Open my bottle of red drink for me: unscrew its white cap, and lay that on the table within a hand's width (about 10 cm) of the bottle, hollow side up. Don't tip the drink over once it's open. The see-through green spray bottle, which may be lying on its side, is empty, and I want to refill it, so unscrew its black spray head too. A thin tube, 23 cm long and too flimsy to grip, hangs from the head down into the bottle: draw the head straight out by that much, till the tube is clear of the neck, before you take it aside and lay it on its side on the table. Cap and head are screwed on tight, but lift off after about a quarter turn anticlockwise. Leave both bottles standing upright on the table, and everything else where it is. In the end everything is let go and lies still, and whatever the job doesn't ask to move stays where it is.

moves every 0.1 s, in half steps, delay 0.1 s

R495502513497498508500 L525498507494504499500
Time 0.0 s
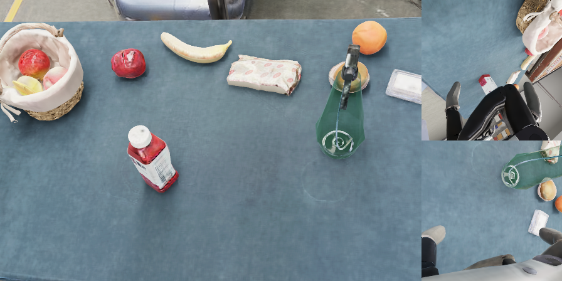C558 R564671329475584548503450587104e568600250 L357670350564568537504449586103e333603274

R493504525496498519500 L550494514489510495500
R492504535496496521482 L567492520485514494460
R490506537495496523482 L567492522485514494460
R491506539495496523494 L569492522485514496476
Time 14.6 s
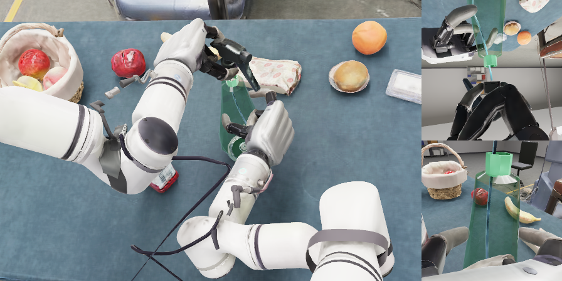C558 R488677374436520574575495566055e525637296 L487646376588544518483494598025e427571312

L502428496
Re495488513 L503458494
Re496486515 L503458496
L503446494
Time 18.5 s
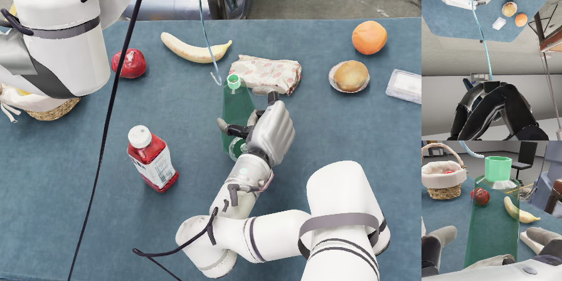C558 R488678374436520574575495566080e523632300 L483599374583554514487494599025e412549302

L450540500501504522490
L446544500501504524490
L440546501499504526490
Re495490509 L462526503500502516490
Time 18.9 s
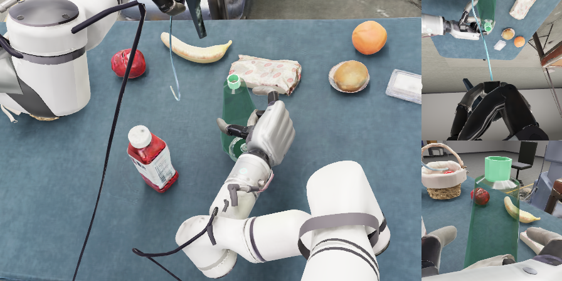C558 R488678374436520574575495566080e523632300 L471610373572569511493492599025e408549304

R507500487498494500500e517484506 L462524503500500514490
R515500476496488500500 L452536500500502520490
R522502469494488503500 L437546499499502522490
R514502478494492503500 L458528503500502514490
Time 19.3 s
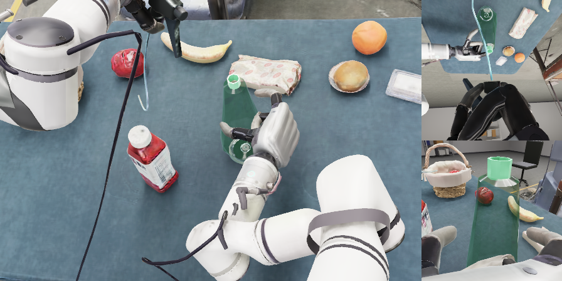C558 R490677371433521571572496569080e528629300 L462617373562578509496492600025e406549304

R510502463495488505500 L460526503500500514490
R509502441493480507500 L450536500500502518490
R518504427491478505500 L437548497499502522490
R510502452494486503500 L458528501498500514490
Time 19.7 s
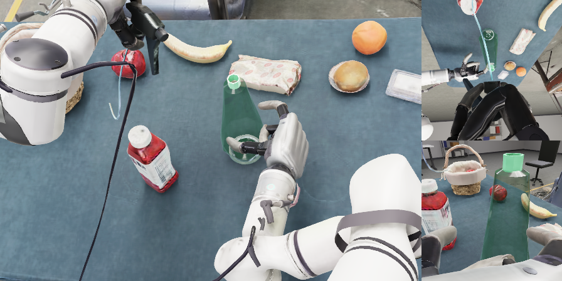C558 R492677363425521562564501577080e537625298 L453624372553585508498492600025e404550306

R497502456495486505500 L462526501498500514490
R480500448495482507500 L451538498498500518490
R480502438493478507500 L437548497499500522490
R487502459495486505500 L460532499500500514490
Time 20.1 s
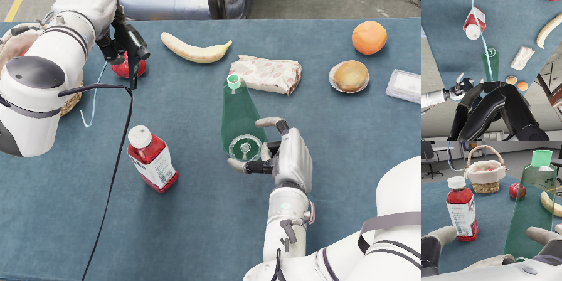C558 R490677352417520552554506584080e543622295 L444630372542591506500493600025e402551307

R477502479498488504485 L460530499497500512490
R458500483499486506485 L451540498496502517490
R447500480499482506493 L439552495496500521490
R464500486498488504500 L461532497498500514490
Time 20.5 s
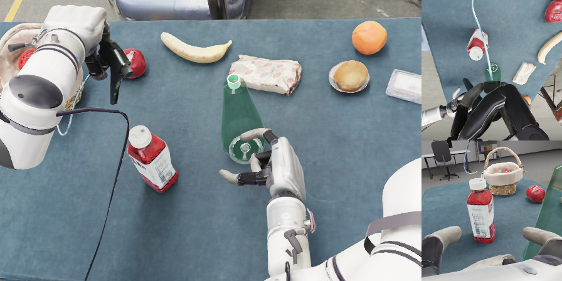C558 R484676348412518543545508589070e544621295 L434638371532595504501495600025e402553309

R456500503500490504500 L461532497498500514490
R439500515502488504500e479510513 L453542496498502516490
R426498521503486506500e474510515 L441554491494500521490
R455498513501492506500 L463534496497500512490
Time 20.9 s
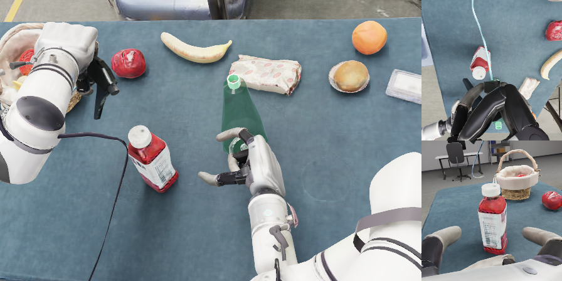C558 R474676349408516535537508593070e541622297 L426645370521598502502497600025e402556312

R456500517502494504500 L465534496497500512490
R447500528504494503500 L455544495496500517490
R431498532504490503500 L442556491494500519490
R458500519502494502500 L465534494495500513490
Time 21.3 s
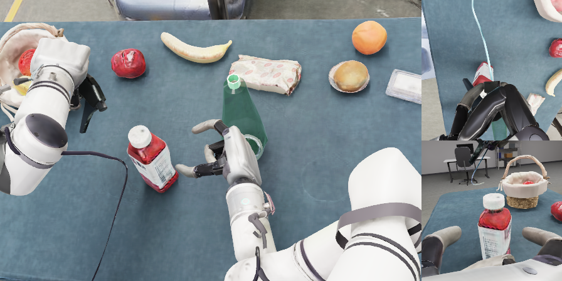C558 R464676353406513530531506595070e536623300 L418653369511599500502500600025e403561315

R467500512502496502500 L467536494495500513490
R467502512 L459546495496500517490
R459500515502496502500 L448560488494500519490
R475500509 L467536494497500512490
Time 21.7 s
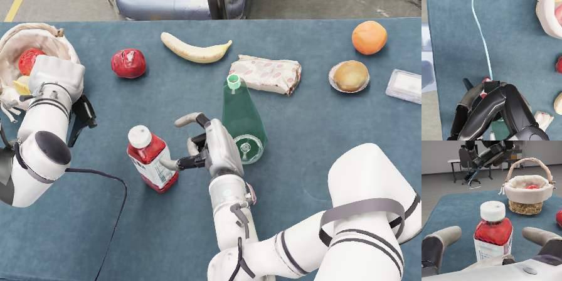C558 R456675357405512528529504596070e531624302 L410662367501600497503503600025e405567318

R490502503 L469538494495500513490
L463548494494498515490
L454564487490498519490
L471540491495500513490
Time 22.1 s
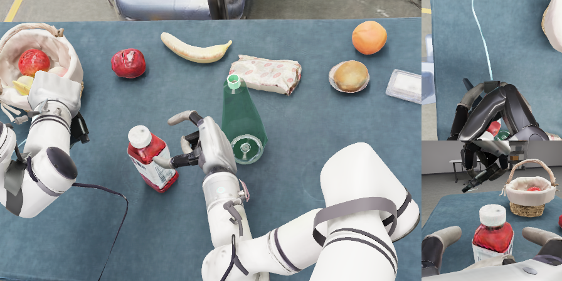C558 R454675357404511527528503596070e529625303 L403671366490599493502507600025e407575321

L475542491495500511490
L469552492494500515490
L460568485488500518490
L475544491493500511490
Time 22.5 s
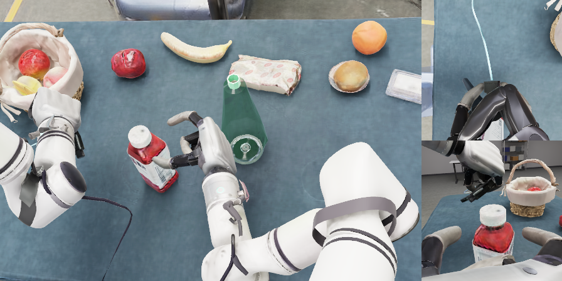C558 R454676357404511527528504596070e529625303 L397681364481597489501512599025e409584323

L479544490493500511490
L477556493492500515490
L472572485488498518490
L480548488491498511490
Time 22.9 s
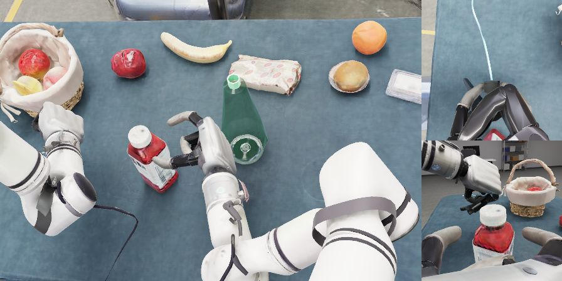C558 R454676357404511527528504596070e529625303 L392691363471594483499517599025e410594323

L484546488489500509490
L485552494489500511490
L488558487489498511490
L489546489491500509490
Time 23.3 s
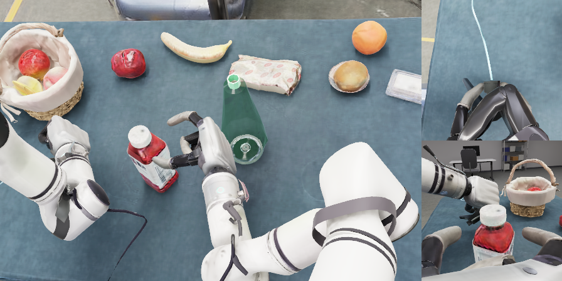C558 R454676357404511527528504596070e529625303 L389701362464590477497524597025e412603322

L491532493493500507490
L493526495493500505490
L498524496495500505490
L498522496495500505490
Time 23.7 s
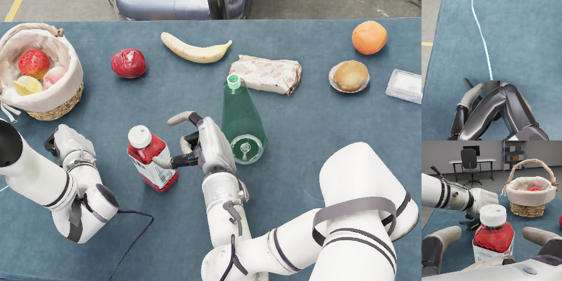C558 R454676357404511527528504596070e529625303 L388707361459587473496528596025e413610321

L498520496
L496518497496498502490
L496518497495500505490
L498518496
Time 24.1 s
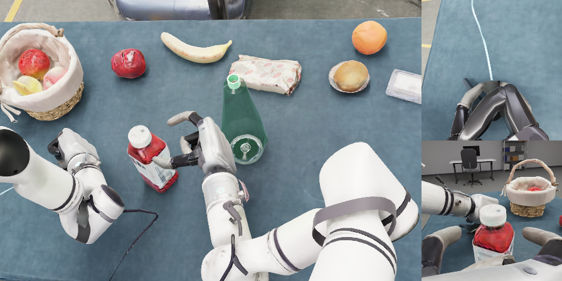C558 R454676357404511527528504596070e529625303 L388711361457585470495531595025e413613320

L500514496
L498506498
hold
hold
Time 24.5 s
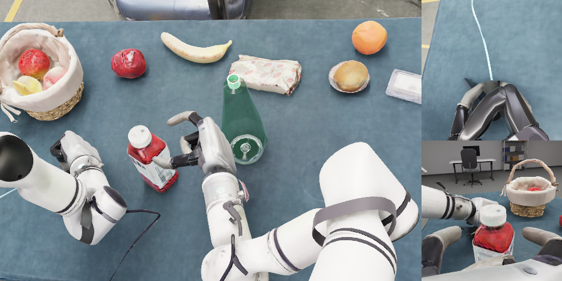C558 R454676357404511527528504596070e529625303 L388712360457585469495532595025e413615319

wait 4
L498500500498500500529
L500500500498500500529
L500500500500498500520
L500500500500500500505
hold
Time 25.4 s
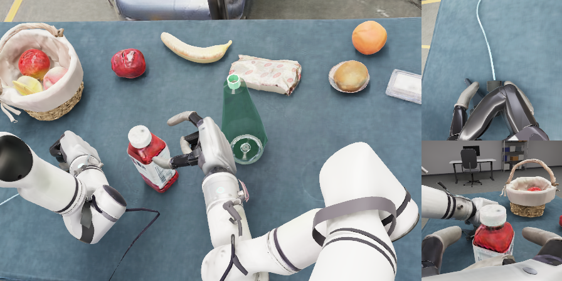C558 R454676357404511527528504596070e529625303 L388713360456584469495532595042e413615319

hold
hold
L502492502503494494500
L502486504507488487500
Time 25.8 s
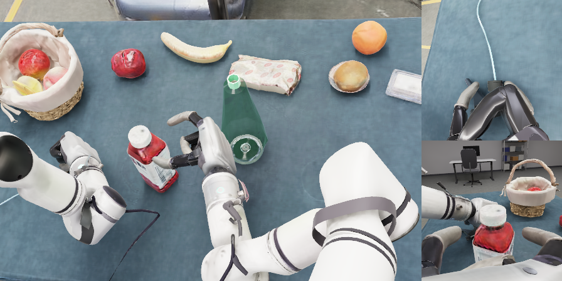C558 R454676357404511527528504596070e529625303 L388713360456584469495533594042e413615319

L503476506512484480500
L504474503515482476500
L506472503515480476500
L508472501515480476500
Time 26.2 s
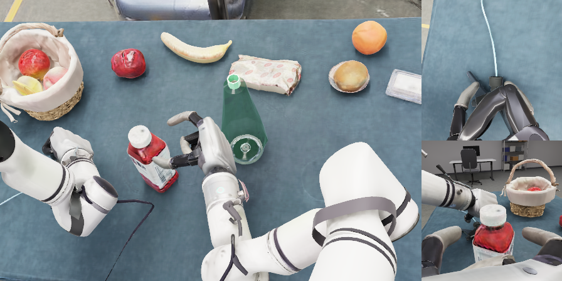C558 R454676357404511527528504596070e529625303 L389709360472592471489526596043e410610321

L510474499515480474500
L512476499515482474500
L514476498515482474500
L516478496515482474500
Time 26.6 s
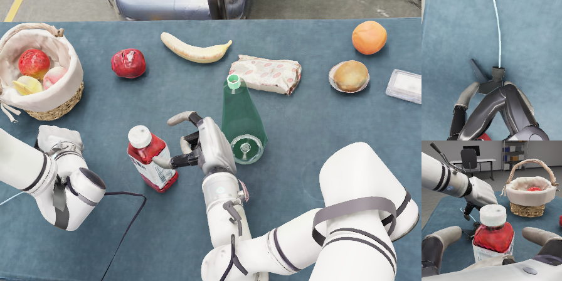C558 R454676357404511527528504596070e529625303 L392704360497598481478518596043e404603324

L515480494517480474500
L517482490517482474500
L521482487515482474500
L523484487515482474500
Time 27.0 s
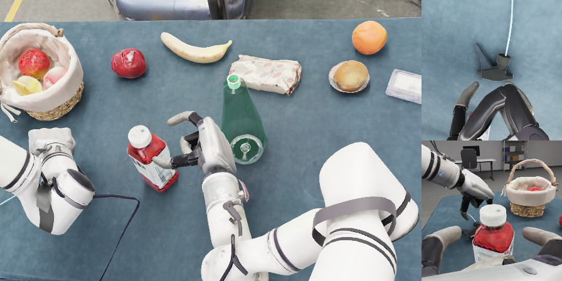C558 R454676357404511527528504596070e529625303 L396700358519598494467512594043e399599325

L527486487515482474540
L528488485515484474540
L530488484515484474531
L530490482515482474516
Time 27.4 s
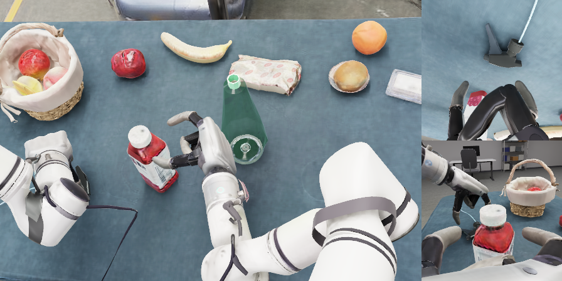C558 R454676357404511527528504596070e529625303 L402697355538592509457509590081e396600325

L534492480515482472509
L536494478515484472500
L538496479515484474500
L538498479515484474500
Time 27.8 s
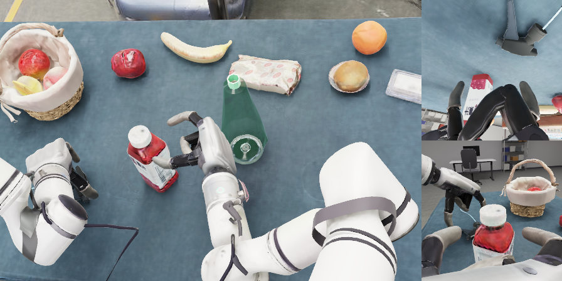C558 R454676357404511527528504596070e529625303 L409696352553581525447509584091e395604324

L540498479515484472500
L538500479515486472500
L540500481515486472500
L540500483515484472500
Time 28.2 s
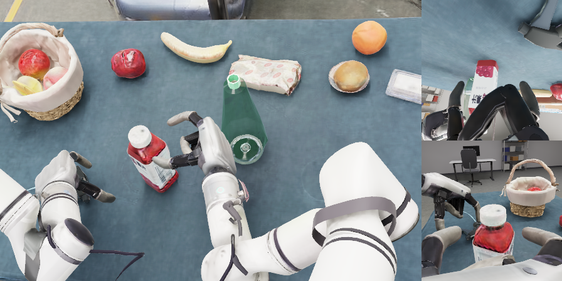C558 R454676357404511527528504596070e529625303 L417695348565564541439511579091e396612323

L537500490513486474500
L530502494511488476500e521522491
L522502497510490483500e522508495
L518504496507494487500
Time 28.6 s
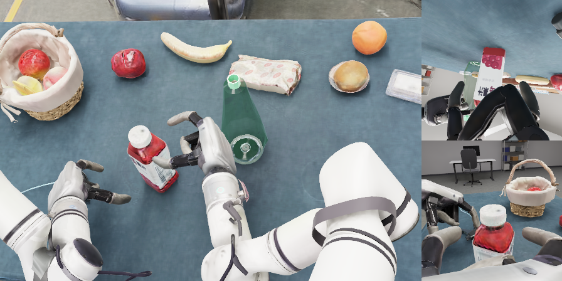C558 R454676357404511527528504596070e529625303 L423695347570547554433516573091e398618320

L516502498506494485500
L514500502507492487500
L512502503507492489500
L515502504507494487500e516500498
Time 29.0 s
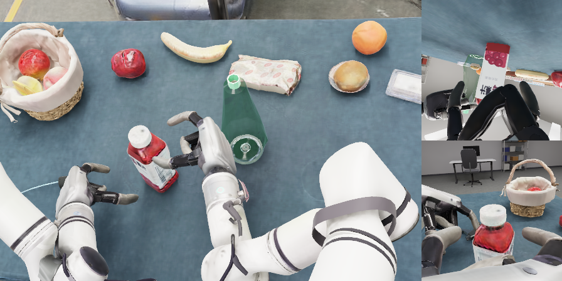C558 R454676357404511527528504596070e529625303 L427695347571537560431519570091e400620319

L513502507506494485500e516496500
L508502503503496492500
hold
hold
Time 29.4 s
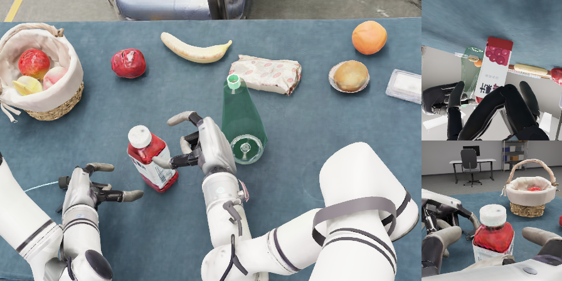C558 R454676357404511527528504596070e528625303 L428695348571529564430522568091e402621319

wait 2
R482500504 L516500512
R465500510 L527500525
R471498508 L524500519500498498500
R477498507 L518500516
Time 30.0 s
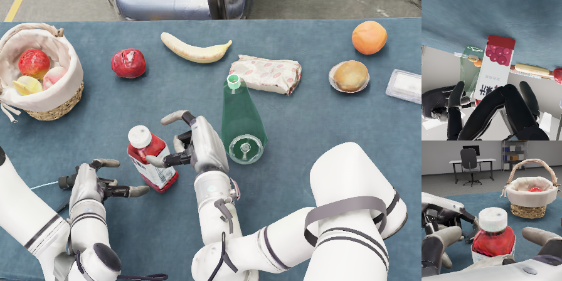C558 R450676358404511527528504596070e526626303 L432695351571529564430522568091e404620319

R479500507 L518500516
R474498505 L518500516e520486502
R480500504 L513500510e518488502
R484500504 L509500511
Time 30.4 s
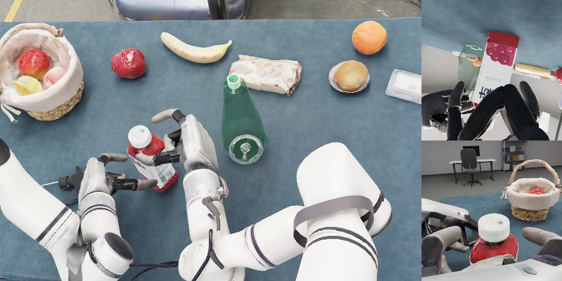C558 R446676360404511527528504596070e522627304 L435695354570529565429522567091e406619319

R487500506 L509500511
R486500504 L512500513
R486498504 L511500511
R486498504 L509500509
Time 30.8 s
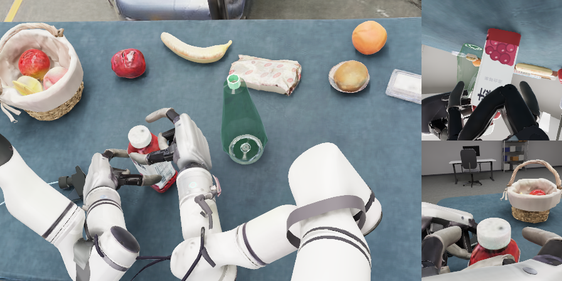C558 R443676360404511527528504596070e520627305 L437695356570529565429522567091e408617319

R492498503500500500460 L505500505500500500460
R496500502500500500460 L502500502500500500460
R500500502500500500460 L502500500500500500460
R500500500500500500467 L500500500500500500460
